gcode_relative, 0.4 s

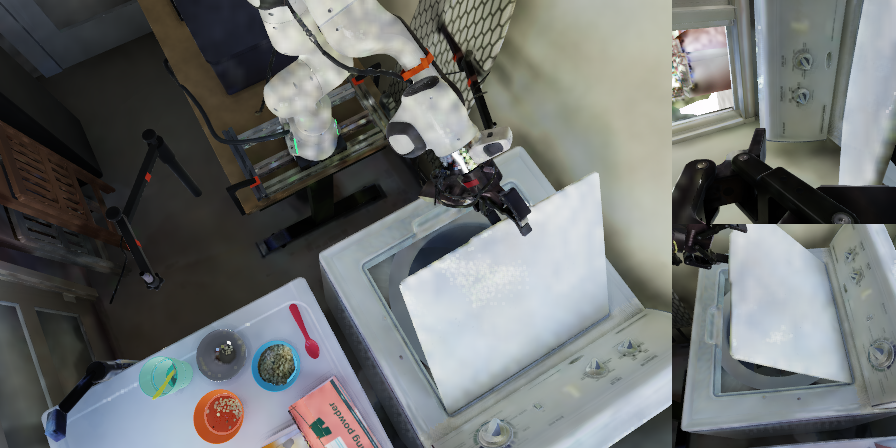R 586 161 325, 85 21 -48, -49 -1 -87, 88. Camera 636 -267 1158, -26 14 -95, 48 88 0

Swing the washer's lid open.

G91 G1 X103.0 Y-2.0 Z58.5 A-0.5 B-2.7 C-1.5 S88.0
